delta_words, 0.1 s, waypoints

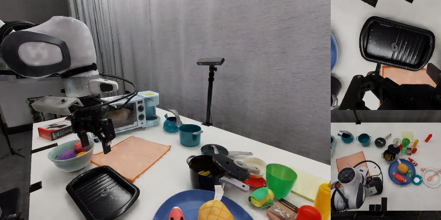R -218 243 427, 0 100 0, -88 0 47, 89. Camera 408, -1 29 96, 100 5 0

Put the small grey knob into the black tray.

R left 4 up 3 near 3 tipaway 0 close 1
